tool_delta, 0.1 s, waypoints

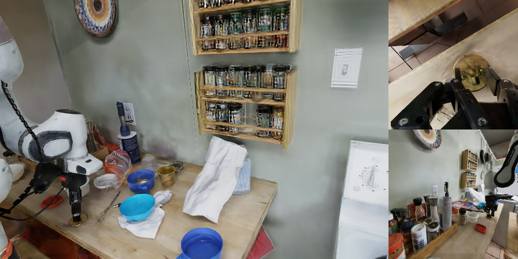R -431 522 662, -15 98 -8, -46 0 89, 41. Camera 547, -3 36 93, 100 8 0

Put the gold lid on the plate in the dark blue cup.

R501500501500500500499
